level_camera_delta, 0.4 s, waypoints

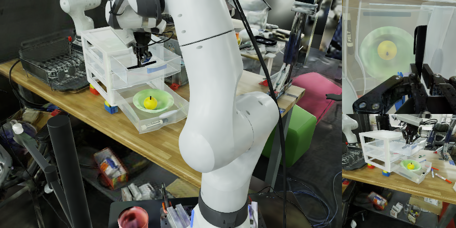R -124 533 1203, -9 98 20, -52 -22 82, 10. Camera 793, 0 54 84, 100 0 0

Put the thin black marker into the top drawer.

R495517503501499503490
